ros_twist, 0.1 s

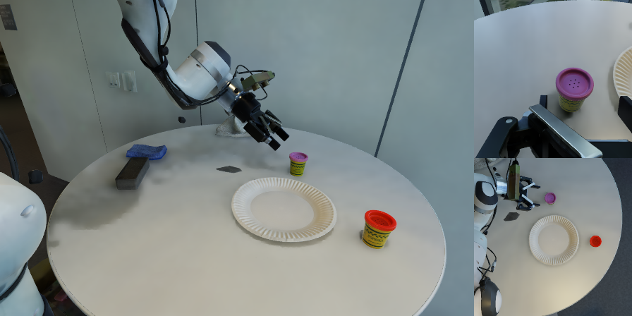R 582 -227 86, -6 -82 -57, -100 7 0, 75. Camera -51 -359 339, 83 35 -43, 40 -92 2

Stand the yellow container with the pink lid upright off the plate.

twist: {linear: {x: 0.003, y: 0.000, z: -0.004}, angular: {x: 0.00, y: 0.00, z: 0.00}}
gripper: {position: 0.074}
